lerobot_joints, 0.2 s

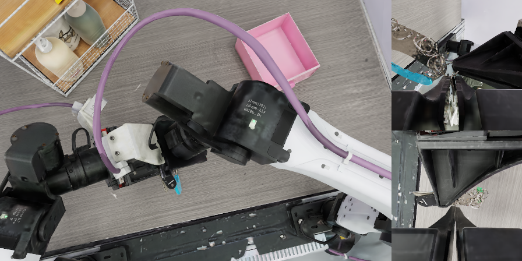R joints 51 100 102 -63 -29 -38, 200 45 245, -12 64 -76, 99 14 -3, 3. L joints -22 64 47 -22 51 -53, 189 67 238, 16 -90 -40, -2 -41 91, 7. Camera 141 5 764, 18 -4 -98, -22 -98 0
{"right_j1.pos": 51.4, "right_j2.pos": 100.0, "right_j3.pos": 102.3, "right_j4.pos": -63.1, "right_j5.pos": -29.2, "right_j6.pos": -38.4, "right_grip.pos": 3, "left_j1.pos": -22.2, "left_j2.pos": 63.7, "left_j3.pos": 46.5, "left_j4.pos": -21.6, "left_j5.pos": 50.6, "left_j6.pos": -52.7, "left_grip.pos": 8}

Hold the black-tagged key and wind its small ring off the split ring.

{"right_j1.pos": 51.4, "right_j2.pos": 100.0, "right_j3.pos": 102.3, "right_j4.pos": -63.1, "right_j5.pos": -29.2, "right_j6.pos": -38.4, "right_grip.pos": 0, "left_j1.pos": -22.1, "left_j2.pos": 63.7, "left_j3.pos": 46.5, "left_j4.pos": -21.4, "left_j5.pos": 50.8, "left_j6.pos": -52.7, "left_grip.pos": 0}
